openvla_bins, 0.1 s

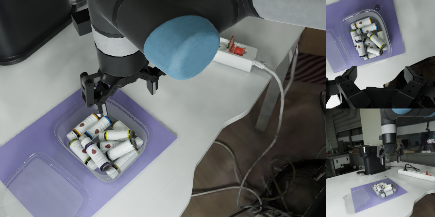R -62 -16 747, 0 56 83, 88 -40 27, 85. Camera 812, 0 -56 -83

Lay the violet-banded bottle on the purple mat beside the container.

119 138 138 128 125 124 255
